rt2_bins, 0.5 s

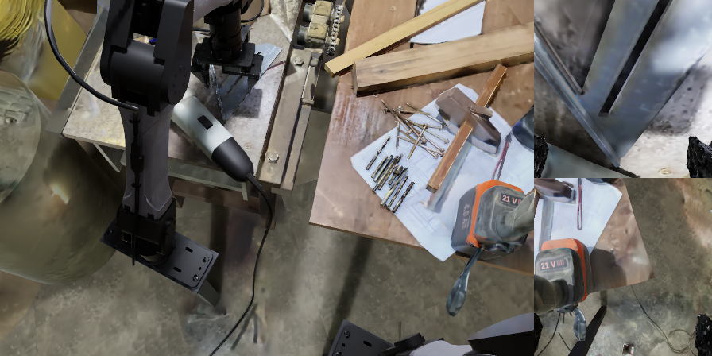R 273 -394 302, 44 2 -90, -1 -100 -2, 94. L 351 274 39, -17 -5 -98, 33 -94 -1, 87. Camera -70 -31 801, 33 17 -93, 46 -89 0

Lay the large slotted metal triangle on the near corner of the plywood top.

0 128 128 128 128 128 128 0 128 128 118 128 128 128 16
